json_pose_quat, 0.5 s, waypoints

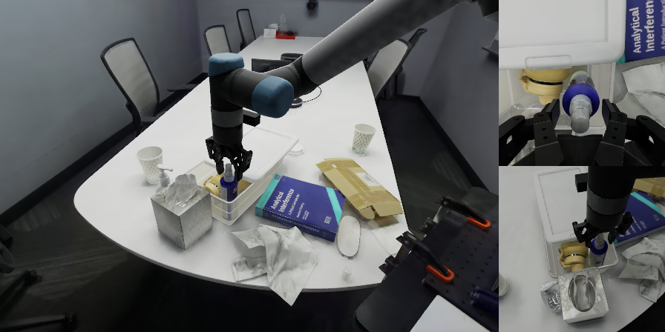R 630 236 166, 0 0 -100, -96 -29 0, 51. Camera 143 571 602, 63 -53 -57, -63 -78 2
{"arm": {"position": [0.630, 0.236, 0.166], "rotation": [0.001, 0.802, -0.598, 0.001], "gripper": 0.051}}

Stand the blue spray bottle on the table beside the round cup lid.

{"arm": {"position": [0.630, 0.235, 0.166], "gripper": 0.000}}
